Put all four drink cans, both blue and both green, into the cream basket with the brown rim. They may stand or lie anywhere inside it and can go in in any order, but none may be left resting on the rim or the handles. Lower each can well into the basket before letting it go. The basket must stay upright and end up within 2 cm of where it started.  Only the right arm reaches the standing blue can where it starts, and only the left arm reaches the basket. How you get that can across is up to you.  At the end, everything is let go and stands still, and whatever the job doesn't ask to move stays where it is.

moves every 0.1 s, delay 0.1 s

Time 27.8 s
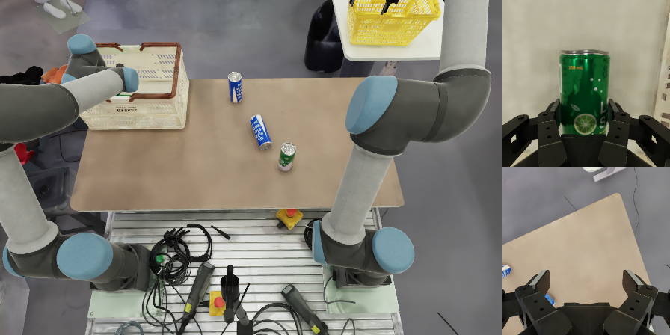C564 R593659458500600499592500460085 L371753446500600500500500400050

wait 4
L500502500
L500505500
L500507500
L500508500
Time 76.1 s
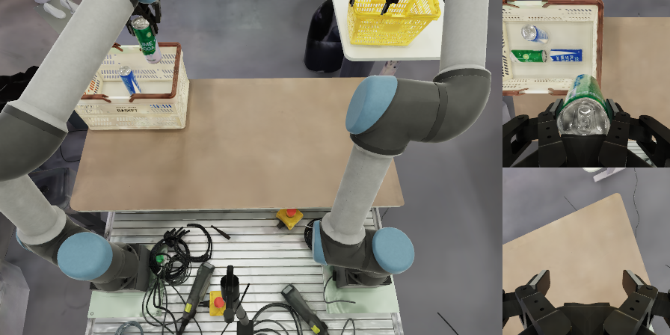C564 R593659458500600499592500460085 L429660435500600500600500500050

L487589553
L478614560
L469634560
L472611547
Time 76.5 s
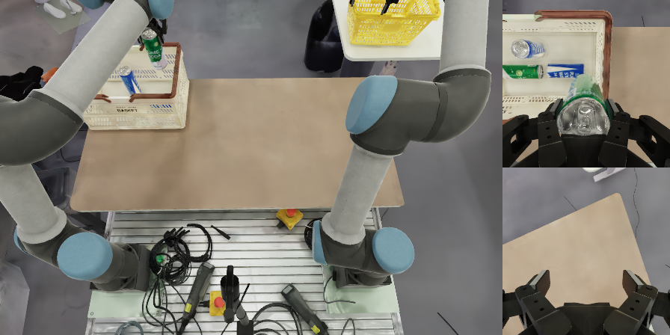C564 R593659458500600499592500460085 L426684450500600500600500500050

L465626545
L472593530
L467601526
L465599521
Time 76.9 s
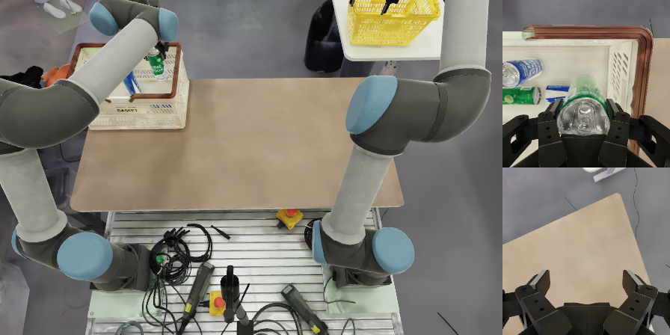C564 R593659458500600499592500460085 L419711460500600500600500500050

L468586516
L476563510
L484540505
L491522502
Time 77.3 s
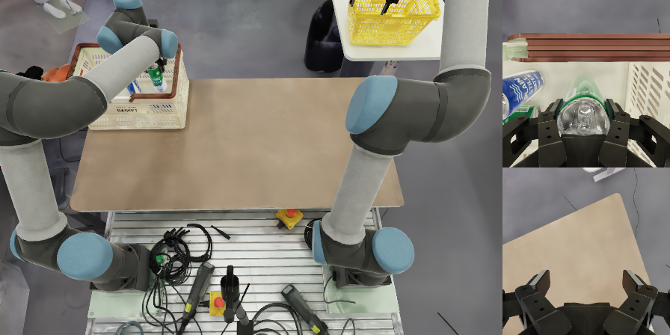C564 R593659458500600499592500460085 L413728464500600500600500500050

L495511500
L497505499
hold
L500498499
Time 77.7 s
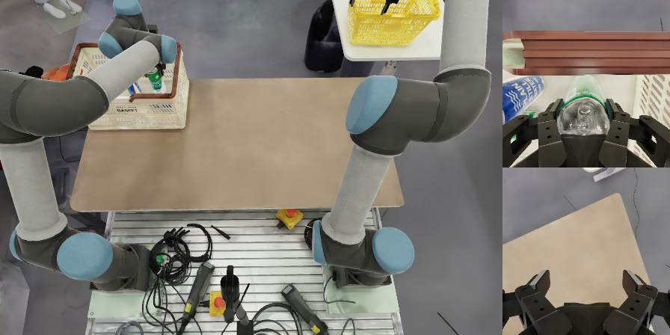C564 R593659458500600499592500460085 L411733464500600500600500500050

L501497499
L501496500
L501496500
L501496500
L502496501
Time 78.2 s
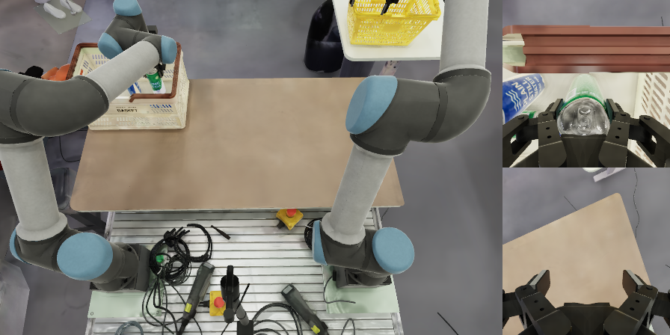C564 R593659458500600499592500460085 L410734464500600499600500500050

L502496501
L502496502
L501497501
L501498501
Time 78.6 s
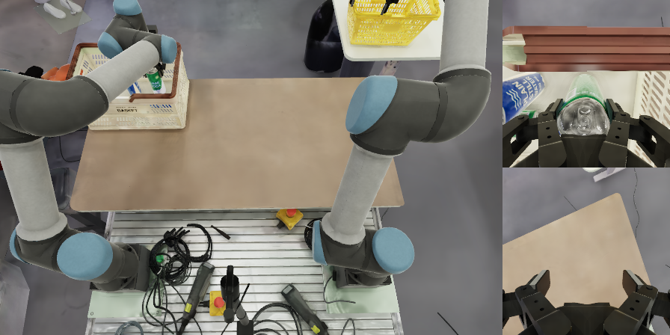C564 R593659458500600499592500460085 L411733464500600500600500500050

hold
hold
L500504500
L500508500
L500510500
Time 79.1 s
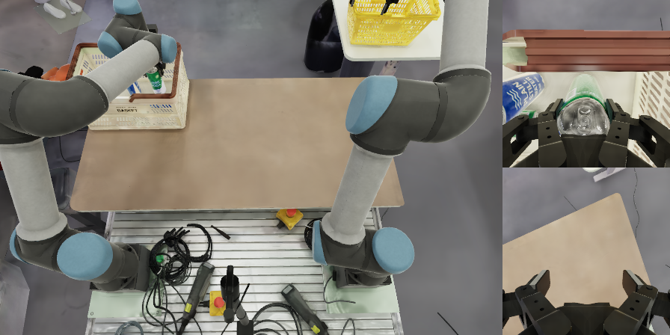C564 R593659458500600499592500460085 L411732464500600500600500500050

L499512499
L499512499500500500527
L499511498499500500527
L499510498499500500527
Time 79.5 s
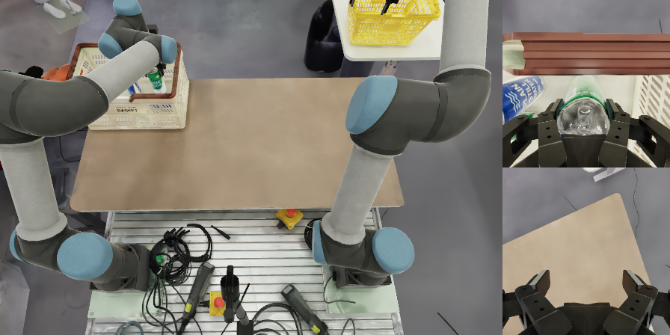C564 R593659458500600499592500460085 L411733465501600501600499500050

L499509498499500501527
L499493498499500501521
L498478497499500501507
L498455497
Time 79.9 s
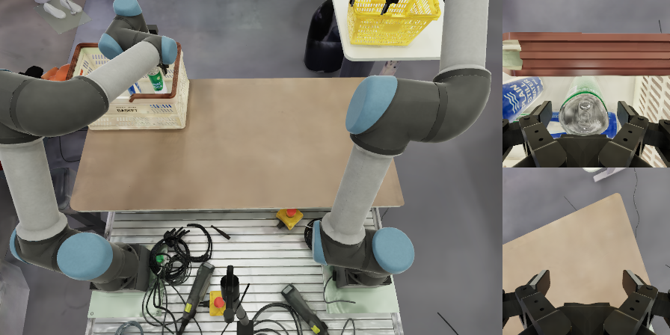C564 R593659458500600499592500460085 L411733464500600501600500500077

L498434498
L495419494499500500508
L492411490500500500508
L493430491500500500508
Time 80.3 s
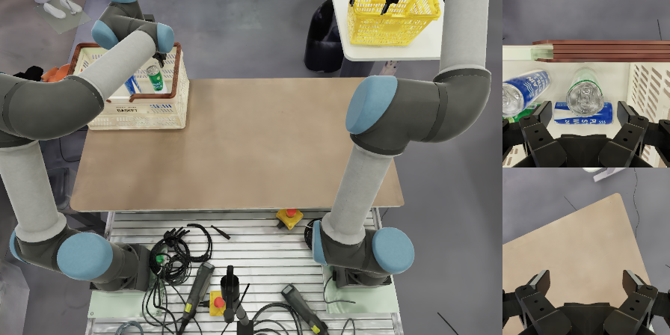C564 R593659458500600499592500460085 L411717464500600500600500500077

L486432482500500500508
L480433475
L472437465
L466440458
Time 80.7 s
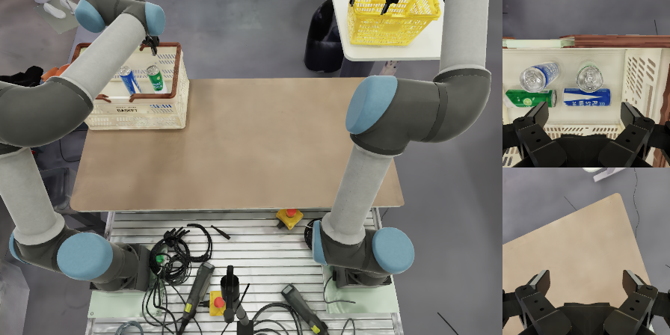C564 R593659458500600499592500460085 L408703460500600500600500500085

L472455465
L479471474
L487485484
L492493491
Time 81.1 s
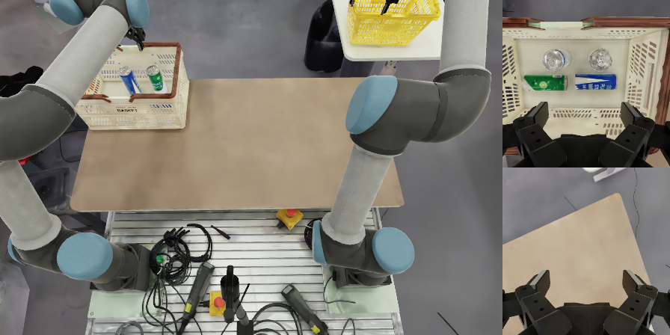C564 R593659458500600499592500460085 L402690452500600501600500500085

L495498495
L497500497
hold
hold
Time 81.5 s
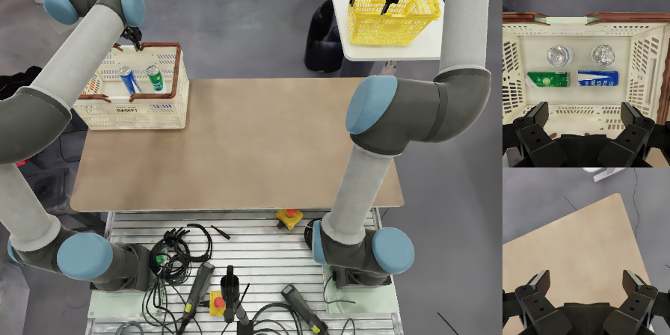C564 R593659458500600499592500460085 L400689450500600500600500500085

L501501501
L501501502
L501501502
L501501502
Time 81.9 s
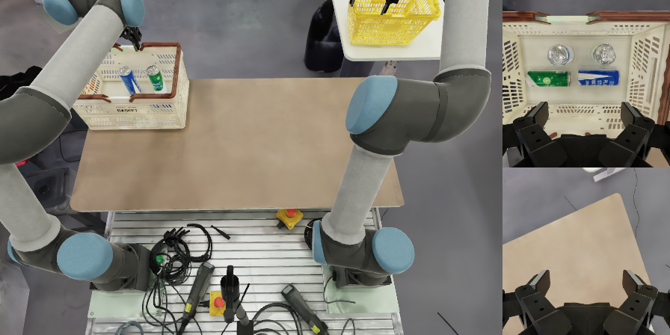C564 R593659458500600499592500460085 L400689450500600500600500500085

L501501502
L501501502
hold
hold
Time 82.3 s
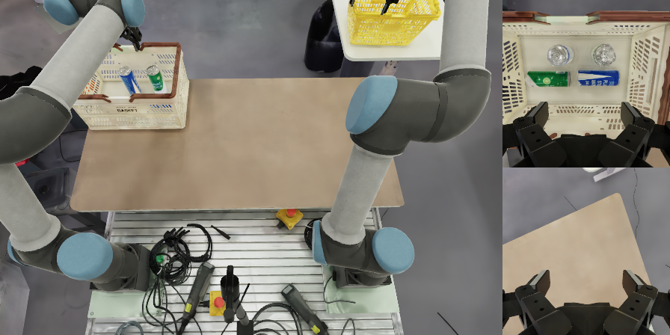C564 R593659458500600499592500460085 L400690450500600500600500500085

hold
hold
hold
hold
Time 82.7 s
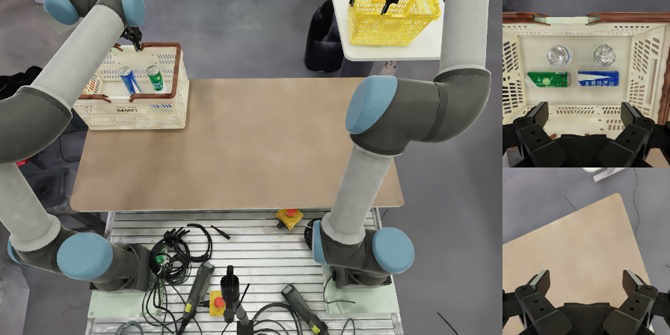C564 R593659458500600499592500460085 L400690451500600500600500500085

done
